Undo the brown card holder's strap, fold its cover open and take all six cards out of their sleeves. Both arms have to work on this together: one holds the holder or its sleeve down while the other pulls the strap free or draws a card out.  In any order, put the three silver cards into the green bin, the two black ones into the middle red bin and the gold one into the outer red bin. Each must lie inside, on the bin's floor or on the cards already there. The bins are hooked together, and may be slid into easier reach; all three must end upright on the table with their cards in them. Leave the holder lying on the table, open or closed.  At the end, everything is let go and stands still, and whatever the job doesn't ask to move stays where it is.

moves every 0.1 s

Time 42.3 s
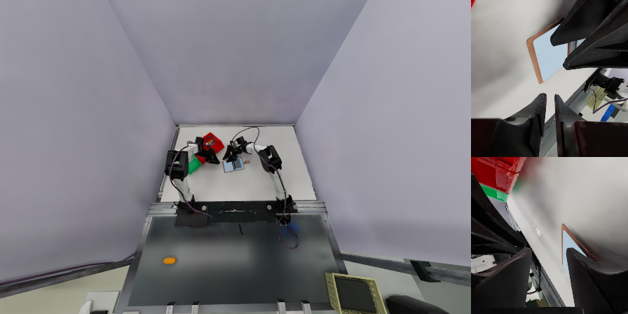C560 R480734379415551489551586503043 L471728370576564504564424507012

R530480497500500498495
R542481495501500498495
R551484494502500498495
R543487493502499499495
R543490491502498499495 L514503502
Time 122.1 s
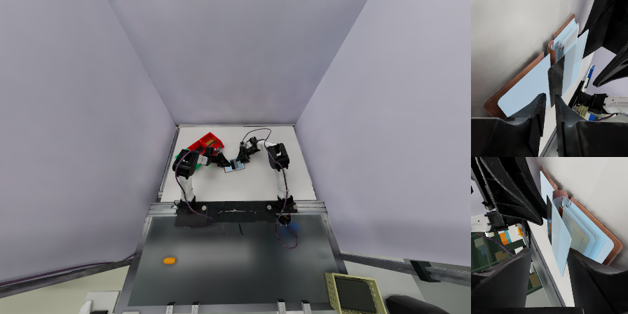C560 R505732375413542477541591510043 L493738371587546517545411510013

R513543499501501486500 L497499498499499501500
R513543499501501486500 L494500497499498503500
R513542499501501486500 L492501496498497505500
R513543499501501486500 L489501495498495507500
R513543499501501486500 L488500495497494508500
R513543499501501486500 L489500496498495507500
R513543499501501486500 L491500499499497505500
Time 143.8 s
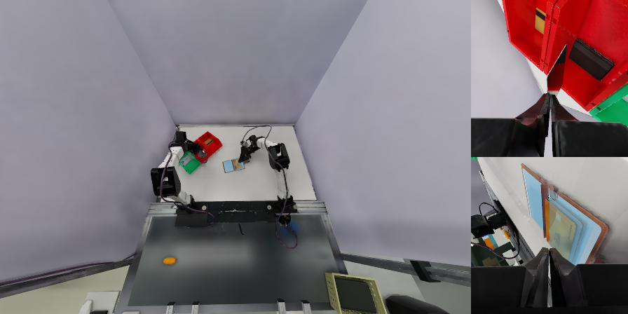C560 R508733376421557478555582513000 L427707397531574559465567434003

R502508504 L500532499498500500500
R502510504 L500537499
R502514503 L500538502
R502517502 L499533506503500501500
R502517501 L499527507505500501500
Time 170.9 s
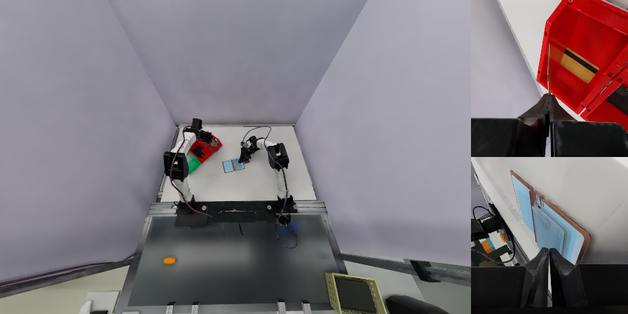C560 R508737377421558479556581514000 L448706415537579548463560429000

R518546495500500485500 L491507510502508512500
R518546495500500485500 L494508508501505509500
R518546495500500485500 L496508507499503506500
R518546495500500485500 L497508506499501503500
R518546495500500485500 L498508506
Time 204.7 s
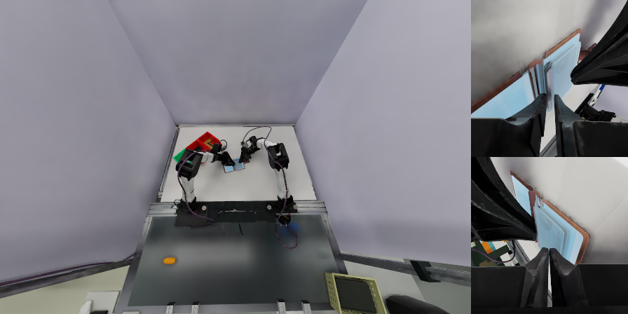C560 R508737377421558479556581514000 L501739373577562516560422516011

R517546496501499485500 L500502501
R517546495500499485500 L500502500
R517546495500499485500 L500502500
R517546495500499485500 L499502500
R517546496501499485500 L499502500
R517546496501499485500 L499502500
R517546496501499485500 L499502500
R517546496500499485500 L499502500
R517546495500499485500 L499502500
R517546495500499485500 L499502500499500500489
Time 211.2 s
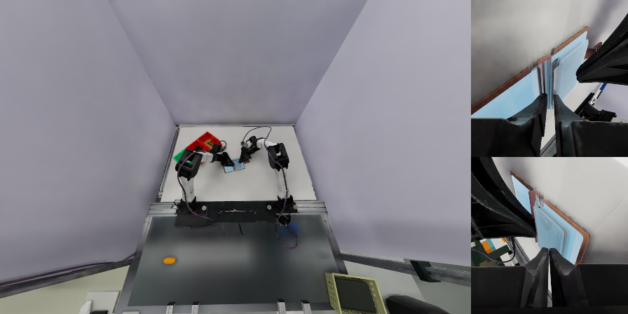C560 R508737377421558479556581514000 L499740372576564515561423518010

R517546496501499485500 L504498504
R517546496500499485500 L504498504
R517546495500499485500 L504498504
R517546495500499485500 L504498504
R517546496501499485500 L503498503
R517546496501499485500 L502499503
R517546496501499485500 L502498503
R517546496501499485500 L502498503
R517546496500499485500 L502498503
R517546495500499485500 L502498503
R517546495500499485500 L500497502
R517546496501499485500 L498495502502500498500
R517546496501499485500 L498496502
R517546496501499485500 L499496502
R517546496500499485500 L500496502
R517546496500499485500 L501497501
R517546496500499485500 L501498502
R517546496501499485500 L502499502
R517546496501499485500 L502499502
R517546496501499485500 L502499502
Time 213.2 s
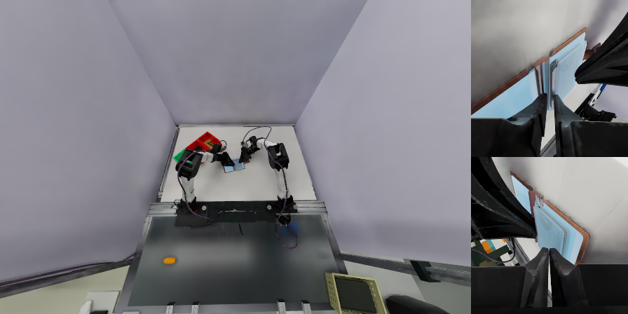C560 R508737377421558479556581514000 L500740372576564515561423518010

R517546496501499485500 L502499502
R517546496500499485500 L502499502
R517546495500499485500 L502499502
R517546495500499485500 L502499502
R517546496501499485500 L501499502
R517546496501499485500 L501499502
R517546496501499485500 L499496501
R517546496501499485500 L496493501503499499500
R517546495500499485500 L496493501
R517546495500499485500 L496493501
R517546495500499485500 L496493500
R517546496501499485500 L496493500
R517546496501499485500 L497494500
R517546496501499485500 L497493500
R517546495500499485500 L497494500
R517546495500499485500 L496493500
R517546495500499485500 L496493500
R517546496500499485500 L496494500
R517546496501499485500 L497494499
R517546496501499485500 L498494499
R517546496501499486500 L498495498
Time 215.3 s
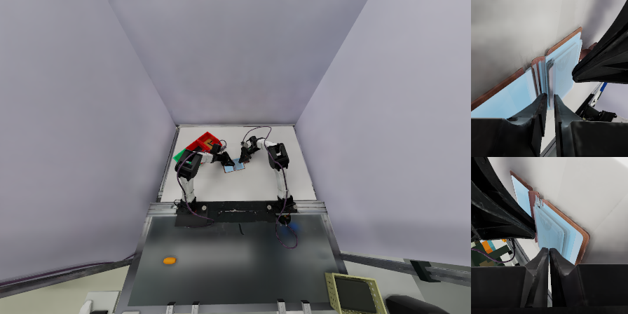C560 R508737377421558479556581514000 L500739372576562518560422515010

R517546496500499485500 L498497498
R517546495500499485500 L498501497
R517546495500499485500 L498503497
R517546496501499485500 L498503497
R517546496501499485500 L498503498
R517546496501499485500 L498503498
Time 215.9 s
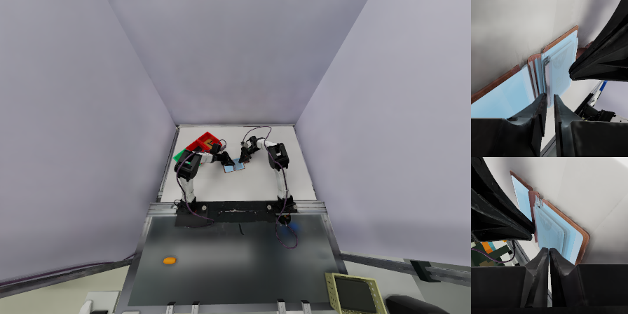C560 R508737377421558479556581514000 L499738372576562518560422515010

R517546495500499485500 L499502499
R517546495500499485500
R517546495500499485500
R517546496501499485500
R517546496501499485500
R517546496501499485500
R517546496500499485500
R517546495500499485500 L502502500499501499500
R517546495500499485500 L503505501
R517546496501499485500 L503505501
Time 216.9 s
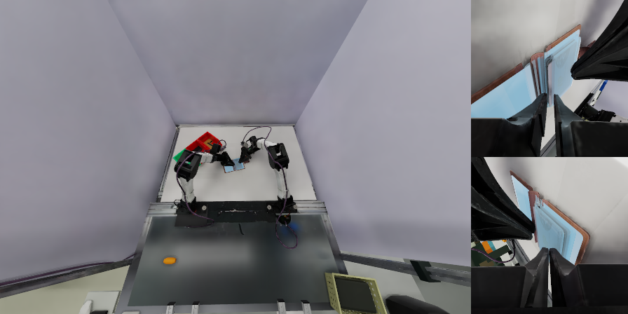C560 R508737377421558479556581514000 L499738372576563517561422516010

R517546496501499485500 L503504501
R517546496501499485500 L505503501
R517546495500499485500 L506502502500502499500
R517546496500499485500 L506502502
R517546495500499485500 L506502502
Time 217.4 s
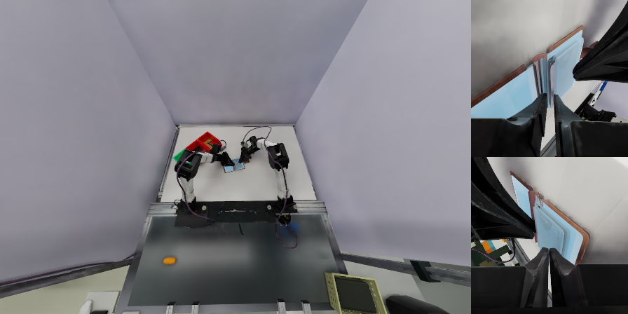C560 R508737377421558479556581514000 L499739372576563517561422517010

R517546496501499485500 L506502502
R517546496501499485500 L506501502
R517546496501499485500 L505501501
R517546496501499485500 L504500500
R517546495500499485500 L503499499
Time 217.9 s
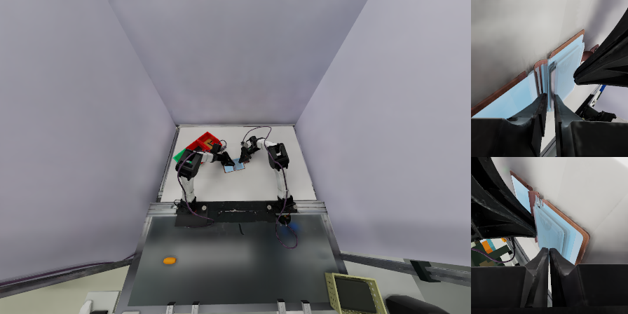C560 R508737377421558479556581514000 L500740373576563516561422517010

R517546495500499485500 L502498499
R517546495500499485500 L502498500
R517546496501499485500 L502499500
R517546496501499485500 L502498500
R517546496501499485500 L502498500
R517546495500499485500 L502499500
R518546495500499485500 L502498500
R517546495500499485500
R517546496501499485500 L501499500500501500491
R517546496501499485500 L501499500501501500491
R517546496501499485500
R517546496500499485500
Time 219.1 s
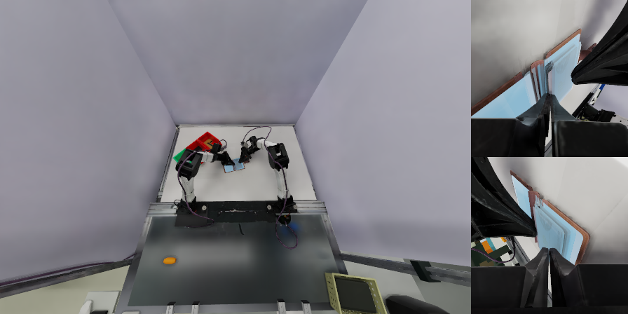C560 R508737377421558479556581514000 L500739373577562516560422516002

R517546495500499485500
R517546495500499485500
R517546496501499485500
R517546496501499485500
R517546496501499485500
R517546496500499485500
R517546495500499485500
R517546496500499485500
R517546496501499485500
R517546496501499485500
R517546496501499485500 L497500499
R517546496501499485500 L495499498
R517546496500499485500 L492498498
R517546496500499485500 L490497497
R517546495500499485500 L486497496
R517546496501499485500 L483497495
R517546496501499485500 L481497493
R517546496501499485500 L478497493
R517546496501499485500 L480498493
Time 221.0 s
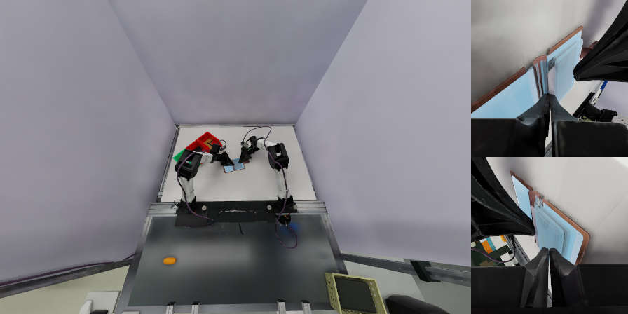C560 R508737377421558479556582514000 L499739372577562516560421515002

R517546496501499485500 L482498494
R517546495500499485500 L485498495
R517546495500499485500 L487498496
R517546495500499485500 L489498496498500501514
R517546496501499485500 L489498496498500501512
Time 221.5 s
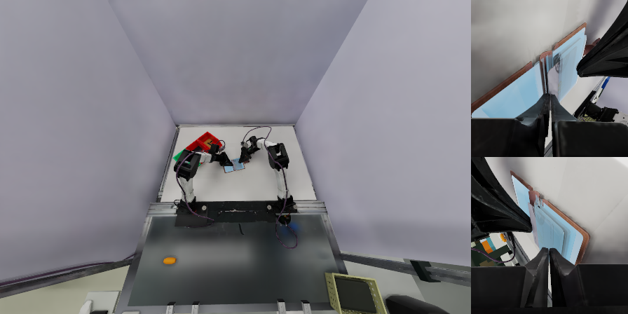C560 R508737377421558479556582514000 L496739371577562516560422515008

R517546496501499485500 L490498496498500500510
R517546496501499485500 L494498497
R517546495500499485500 L498499498
R517546495500499485500
R517546495500499485500 L499499499501499497500
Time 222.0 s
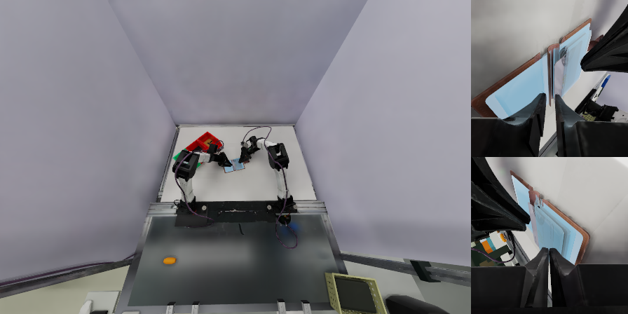C560 R508737377421558479556582514000 L494739370576563515561422516013

R517546496501499485500 L496500499502499494500
R517546496501499485500 L493500499503498492500
R517546496501499485500 L492500502504498491500
R517546495500499485500 L493500504504497492500
R517546495500499485500 L494501504504497492500
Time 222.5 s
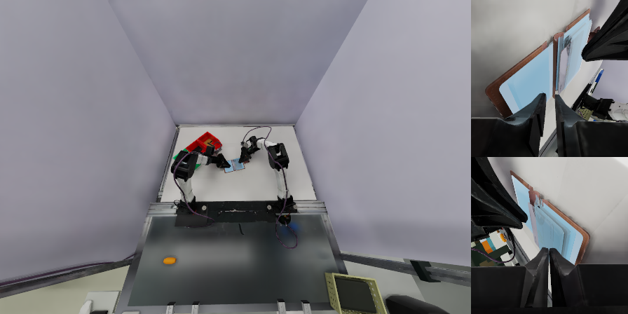C560 R508737377421558479556582514000 L491738368582555517553417515013

R517546495500499485500 L497501505503497495500
R517546496501499485500 L499501506502497497500
R517546496501499485500 L500501506
R517546496501499485500 L500501506
R517546496500499485500 L500501506
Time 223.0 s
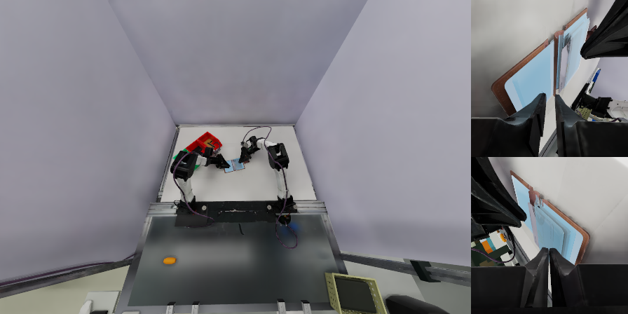C560 R508737377421558479556582514000 L490738368583552518551415514013

R517546495500499485500 L501501506
R517546496500499485500 L500501505
R517546496501499485500 L500502504
R517546496501499485500 L500503502
R517546496501499485500 L500504501
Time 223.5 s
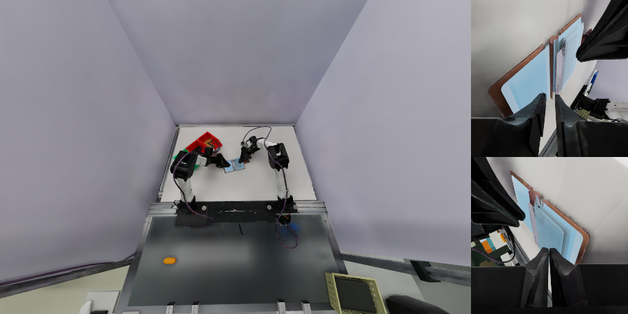C560 R508737377421558479556582514000 L491737370584551520549414513013

R517546496501499485500 L499504500
R517546496500499485500 L499505500
R517546496500499485500 L499504500
R517546495500499485500 L499503500
R517546496501499485500
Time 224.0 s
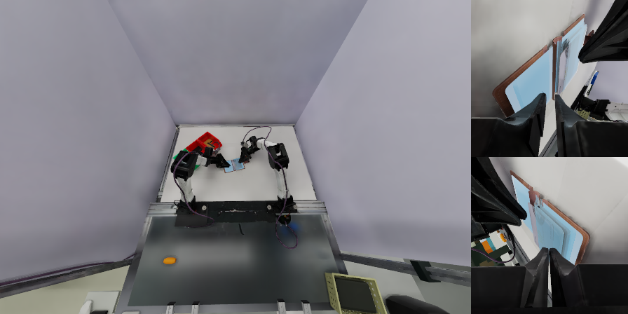C560 R508737377421558479556582514000 L490738370583551520549414514013

R517546496501499485500
R517546496501499485500
R517546496501499485500 L504499501499500504500
R517546496501499485500 L508498502498500507500
R517546496500499485500 L510497503498500509500
R517546495500499485500 L508497503499500508500
R517546495500499485500 L509497501499501508500
R517546496501499485500 L508496500499501508500
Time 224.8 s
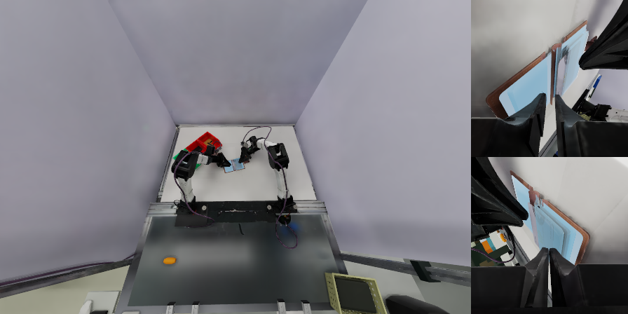C560 R508737377421558479556582514000 L492739371580557519555418518013

R517546496501499485500 L510495501499501509500
R517546496501499485500 L511495500500501510500
R517546495500499485500 L509495500500501508500
R517546495500499485500 L506494499501501505500
R517546495500499485500 L503494498501501503500
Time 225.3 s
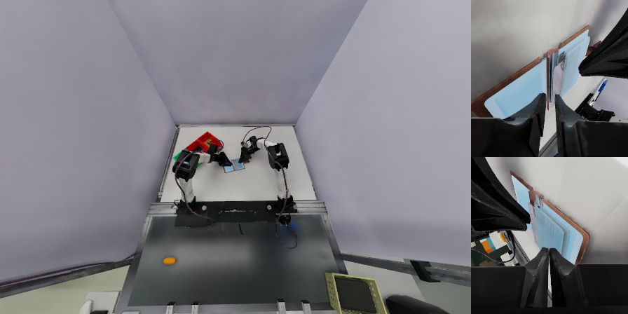C560 R508737377421558479556582514000 L494739372575563518560423519013

R517546496501499485500 L503494498
R517546496501499485500 L503494498
R517546496501499485500 L502494498
R517546496500499485500 L502494499
R517546495500499485500 L502495499
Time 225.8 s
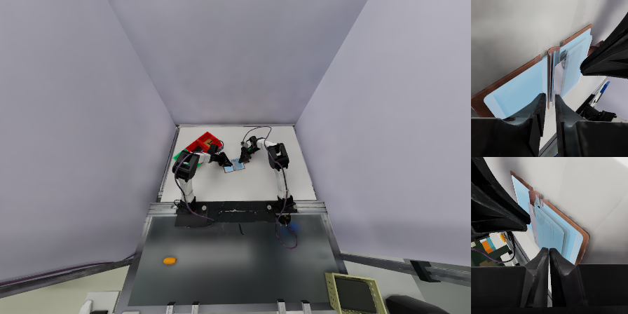C560 R508737377421558479556582514000 L494739371574565518562424520013

R517546496500499485500 L503494501
R517546496501499485500 L503495502
R517546496501499485500 L502495502
R517546496501499485500 L502495503
R517546496501499485500 L502495503
R517546496501499485500 L502495503
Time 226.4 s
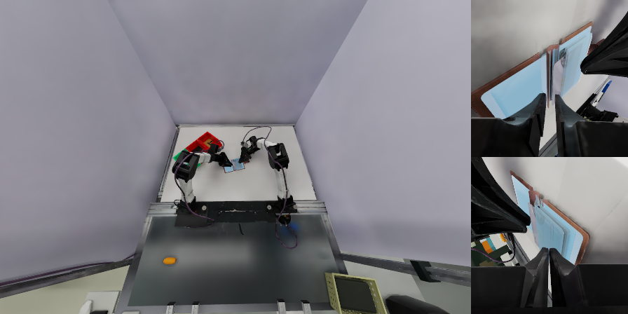C560 R508737377421558479556582514000 L495738371573566517563425519013

R517546495500499485500 L502496503
R517546495500499485500 L502497502
R517546495500499485500 L501497502
R517546496501499485500 L501498501
R517546496501499485500 L501498500
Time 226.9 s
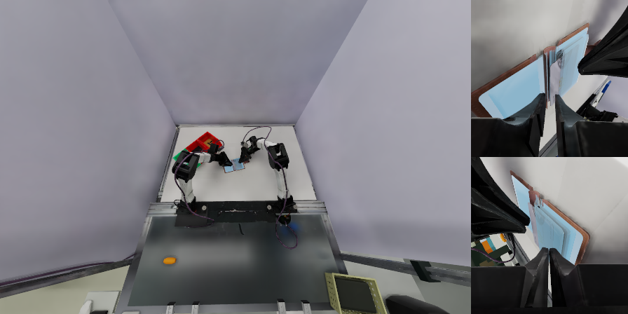C560 R508737377421558479556582514000 L495738371574565518563424518013

R517546496501499485500
R517546495500499485500
R518546495500499485500
R518546495500499485500
R517546496501499485500
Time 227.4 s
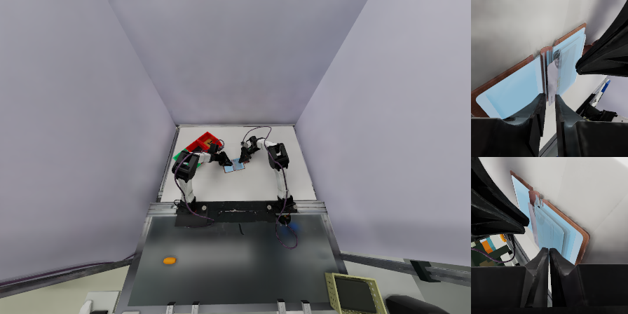C560 R508737377421558479556582514000 L495737371574564518562424517013

R517546496501499485500
R517546496501499485500 L501503500499500501500
R517546496501499485500 L502506500498501501500
R517546495500499485500 L503509501
R517546495500499485500 L504511500497501501500
R517546495500499485500 L503514498496501502500
R517546495501499485500 L502515496496501502500
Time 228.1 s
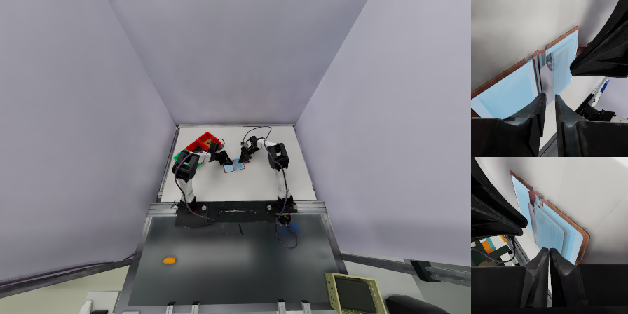C560 R508737377421558479556582514000 L496736373575563519561423516013

R517546496501499485500 L501516496495501502500
R517546496501499485500 L500515496496500502500
R517546495500499485500 L500515496496500502500
R517546495500499485500 L500515495496500502500
R517546495500499485500 L500513496496500502500
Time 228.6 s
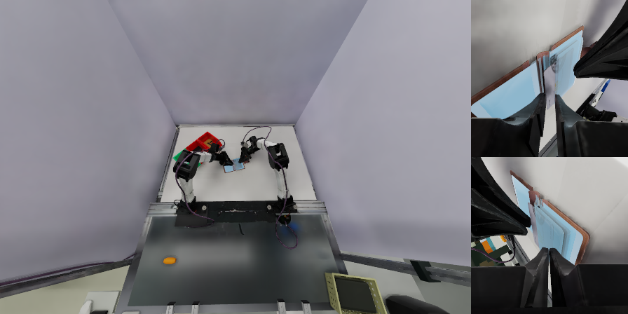C560 R508737377421558479556582514000 L497738372575564517562424517013

R517546496500499485500 L499509497497500501500
R517546496501499485500 L499504499
R517546496501499485500 L499502500
R517546496501499485500 L499502500
R517546496501499485500
R517546496500499485500
R517546496500499485500
R517546495500499485500
R517546496501499485500
R517546496501499485500
R517546496501499485500
R517546496501499485500
R517546496501499485500
R517546495500499485500
R517546495500499485500
R517546495500499485500
R517546496501499485500 L501501500
R517546496501499485500 L502501500500501501500
R517546496501499485500
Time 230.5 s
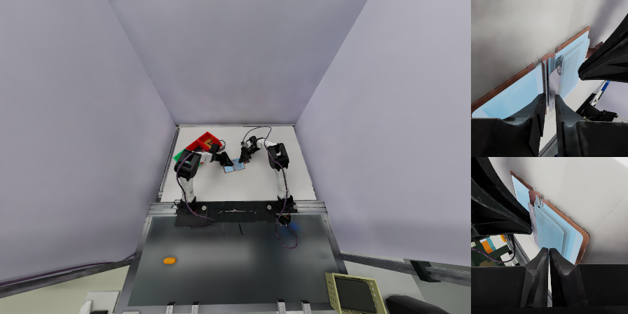C560 R508737377421558479556582514000 L497739372575565516562424518013

R517546495500499485500
R517546495500499485500
R517546495500499485500
R517546496501499485500
R517546496501499485500
R517546496501499485500
R518546496500499485500
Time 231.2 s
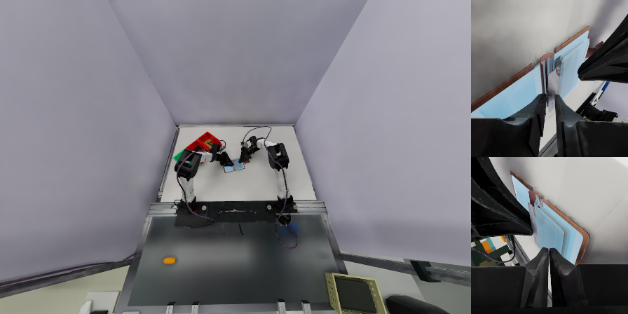C560 R508737377421558479556582514000 L497740372574565515563424518013

R517546495500499485500
R517546495500499485500
R517546496501499485500
R517546496501499485500 L499500501501499500495
R517546496501499485500 L499500501500499500495
R517546496501499485500 L499500501500499500492
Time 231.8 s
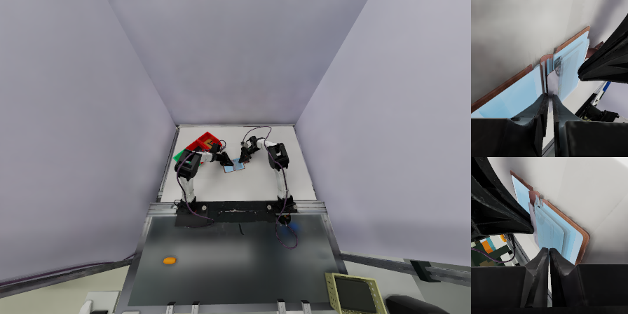C560 R508737377421558479556582514000 L498740372574565515563424517006

R517546495500499485500 L499500500500499500495
R517546495500499485500
R517546495500499485500
R517546496501499485500
R517546496501499485500
R517546496501499485500
R517546495500499485500
R517546495500499485500
R517546495500499485500
R517546496501499485500
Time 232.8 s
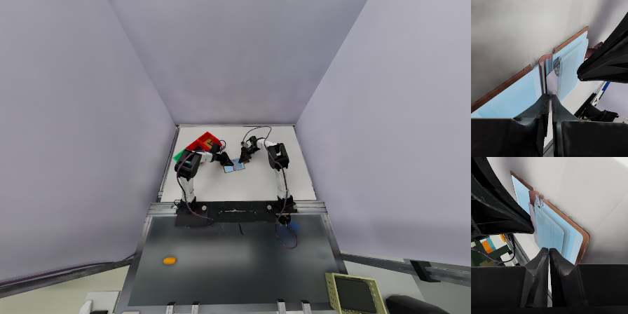C560 R508737377421558479556582514000 L498740372575565516562424517005

R517546496501499485500
R517546496501499485500
R517546495500499485500
R517546495500499485500 L497499498
R517546495500499485500 L495499498
R517546496501499485500 L493498497
R517546496501499485500 L493497496
R517546496501499485500 L491497495
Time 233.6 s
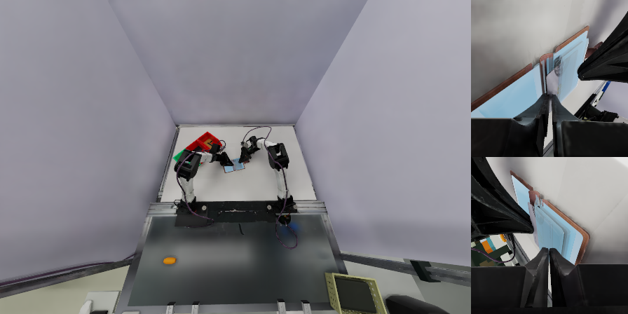C560 R508737377421558479556582514000 L497739372574565517562424517005

R517546496500499485500 L488498495
R517546495500499485500 L486497495
R517546495500499485500 L485497494
R517546496501499485500 L487497495
R517546496501499485500 L490498496
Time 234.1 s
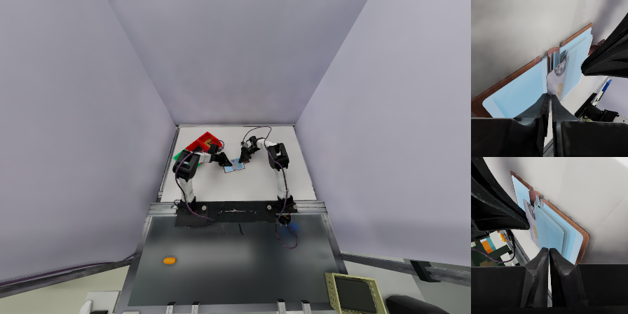C560 R508737377421558479556582514000 L495739371574565517562424518004

R517546496501499485500 L493498497
R517546496501499485500 L494498497
R517546496500499485500 L494498497
R517546495500499485500 L495498497
R517546495500499485500 L496498497
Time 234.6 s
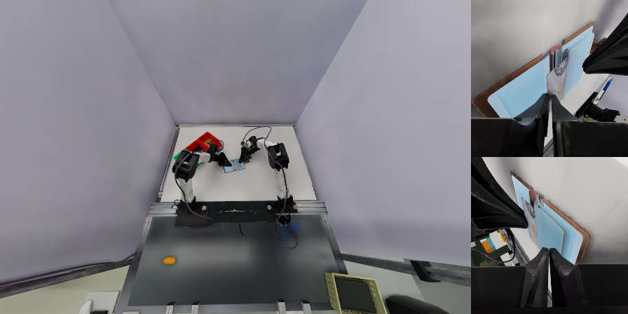C560 R508737377421558479556582514000 L493739371574565516563424517004

R517546496501499485500 L497499498
R517546496501499485500 L499499498
R517546496501499485500
R517546496501499485500
R517546496500499485500 L502499499
R518546495500499485500 L502499499
R517546496500499485500
R517546496501499485500 L502499499
R517546496501499485500
R517546496501499485500
R517546496501499485500
R517546496501499485500
R517546495501499485500 L499499499
R517546495500499485500 L496499499
R517546495500499485500 L494498498
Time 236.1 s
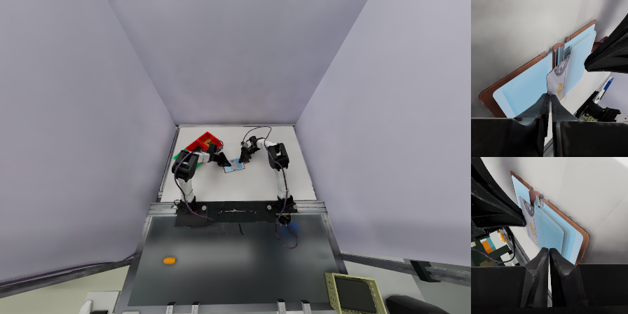C560 R508737377421558479556582514000 L492739370574565516563424518004

R517546495500499485500 L492498497
R517546496501499485500 L487498496
R517546496501499485500 L484498496
R517546496501499485500 L483498496
R517546495501499485500 L488498499
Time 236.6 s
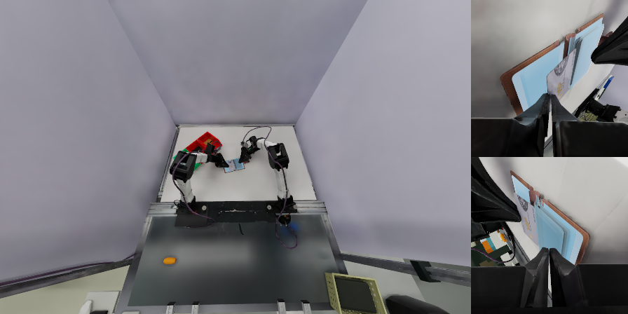C560 R508737377421558479556582514000 L488739368573566515563425520004

R517546495500499485500 L494497501
R517546495500499485500 L499494505503502499497
R518546495500499485500 L498486505504501498498
R517546496501499485500 L496478505504501498498
R517546496501499485500 L497478507504501498498
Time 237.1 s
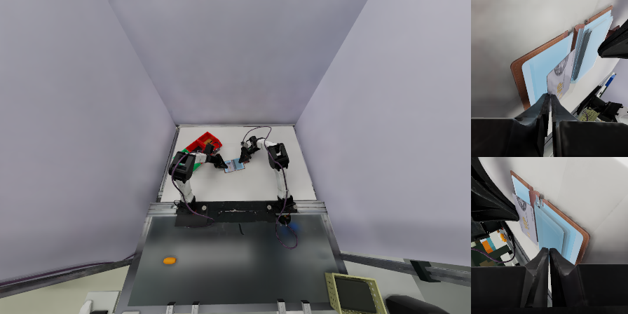C560 R508737377421558479556582514000 L486738366573567513564426520004

R517546496501499485500 L499481508504501498498
R517546495500499485500 L501487509504501498498
R517546495500499485500 L503489511504500497498
R517546495500499485500 L503488513505500497498
R517546496501499485500 L504488513505500497498
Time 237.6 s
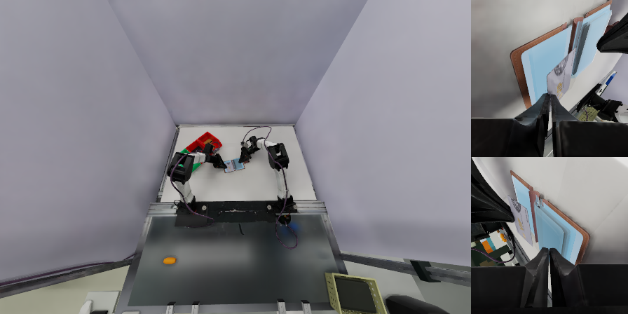C560 R508737377421558479556582514000 L485737365573568513565427520004

R517546496501499485500 L503488513505500497498
R517546496501499485500 L503491510504500497498
R517546495500499485500 L502494505503500498498
R517546495500499485500 L501497503
R517546495501499485500 L501498502
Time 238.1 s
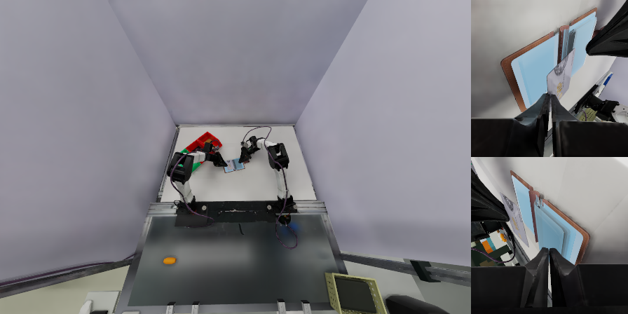C560 R508737377421558479556582514000 L485735368574566515563425518004

R517546496501499485500
R517546496501499485500
R518546495500499485500
R517546495500499485500
R517546495500499485500
R517546496501499485500
R517546496501499485500
R512534496500499490500 L497485500
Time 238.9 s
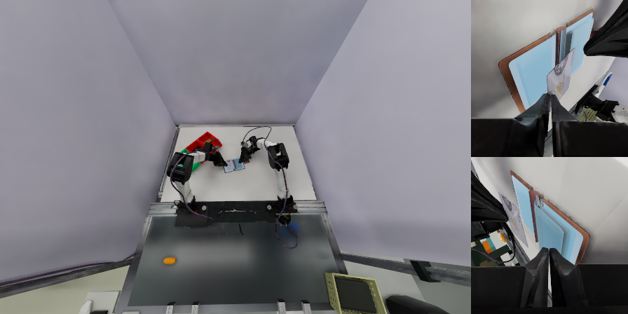C560 R508737377421558479556582514000 L486734369574565516563424517004

R508521496499500494500 L494469500
R503508496498500498500 L488466503506503504498
R498496497498500503500 L484470505512507507498
R499498498 L479484503515510511498
R499499498 L475497501515511514498
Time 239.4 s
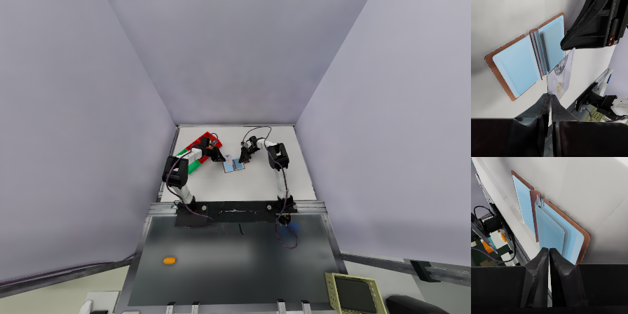C560 R508737377421557479556582514000 L482721372574564521565424503004

R499492498 L471502503516512517498
R499486498 L469500506518512518498
R504478499501499501500 L468498508519513519498
R507470500503498501500 L467497508519513520498
R510469500510494502540 L466497507518513520498
